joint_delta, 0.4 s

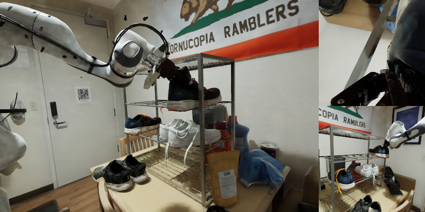R joints -56 -6 33 -115 -25 159 5, 649 -276 508, 63 -48 -61, 30 88 -38, 8. Camera 110 -657 514, 67 73 -12, 73 -68 -6

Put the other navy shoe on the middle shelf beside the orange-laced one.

R504492496497504496496492
